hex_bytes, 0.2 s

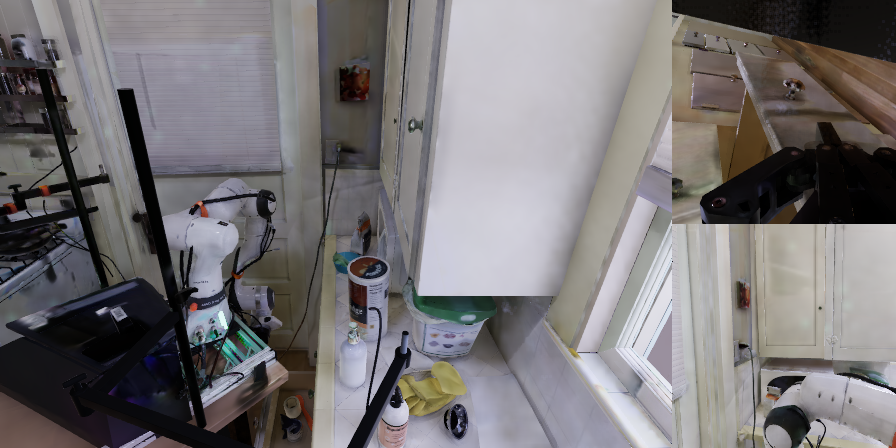R -291 1134 993, 9 32 -94, -24 93 29, 0. Camera 892, 0 46 89, 100 0 0

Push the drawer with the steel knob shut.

8067F97FD7F781C80BFFF
